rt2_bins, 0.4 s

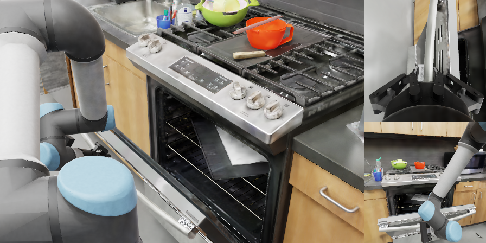R 505 386 -208, 80 -7 -60, 56 -29 78, 41. Camera -404 -338 649, 77 36 -52, 43 -90 0

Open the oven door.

0 118 134 118 126 122 130 132
